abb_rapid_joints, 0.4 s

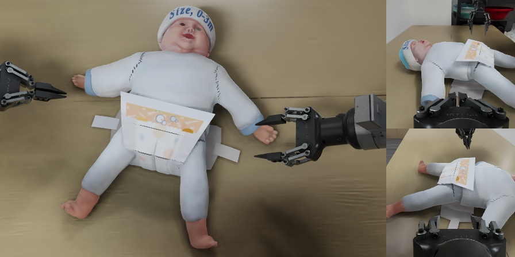R joints -149 -21 84 111 52 4 -28, 362 -90 114, 11 79 -61, 99 -11 4, 59. L joints 157 33 -84 -54 -80 -36 79, 474 288 104, 0 -89 -46, -100 1 -1, 6. Camera 101 44 948, 33 -1 -94, -4 -100 0
T_ROB_R: MoveAbsJ [-148.8,-20.8,83.5,111.4,51.8,4.0,-28.2], vmax, fine, tool0;
T_ROB_R: g_MoveTo 59.3;
T_ROB_L: MoveAbsJ [157.3,33.3,-84.0,-54.1,-80.0,-36.1,78.6], vmax, fine, tool0;
T_ROB_L: g_MoveTo 6.0;

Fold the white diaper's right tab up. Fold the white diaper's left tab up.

T_ROB_R: MoveAbsJ [-154.6,-18.0,81.5,113.1,51.8,8.7,-18.7], vmax, fine, tool0;
T_ROB_R: g_MoveTo 50.7;
T_ROB_L: MoveAbsJ [166.0,40.8,-86.2,-41.1,-84.9,-42.2,86.3], vmax, fine, tool0;
T_ROB_L: g_MoveTo 42.9;
